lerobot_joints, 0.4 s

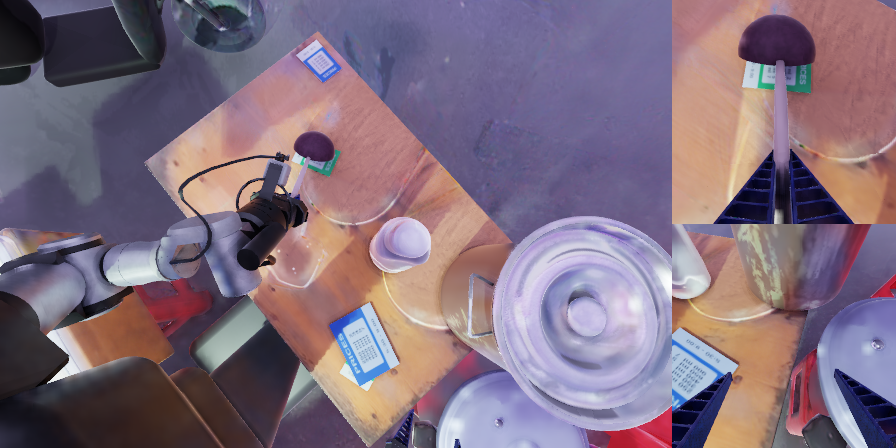R joints 49 -56 2 -132 -18 11 -69, 238 -312 121, 77 23 -60, 29 -96 1, 103. L joints 1 26 -24 -128 -10 87 26, 339 254 82, 55 24 -80, 50 -86 8, 14. Camera 306 74 761, 9 9 -99, 75 -66 1
{"right_j1.pos": 49.2, "right_j2.pos": -55.7, "right_j3.pos": 2.3, "right_j4.pos": -132.5, "right_j5.pos": -17.5, "right_j6.pos": 10.7, "right_j7.pos": -69.3, "right_grip.pos": 100, "left_j1.pos": 0.7, "left_j2.pos": 26.1, "left_j3.pos": -23.6, "left_j4.pos": -127.9, "left_j5.pos": -9.7, "left_j6.pos": 87.2, "left_j7.pos": 26.0, "left_grip.pos": 13}

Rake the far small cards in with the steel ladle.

{"right_j1.pos": 49.2, "right_j2.pos": -55.7, "right_j3.pos": 2.3, "right_j4.pos": -132.5, "right_j5.pos": -17.5, "right_j6.pos": 10.7, "right_j7.pos": -69.3, "right_grip.pos": 100, "left_j1.pos": 1.4, "left_j2.pos": 23.5, "left_j3.pos": -26.3, "left_j4.pos": -129.5, "left_j5.pos": -13.5, "left_j6.pos": 90.7, "left_j7.pos": 24.1, "left_grip.pos": 0}
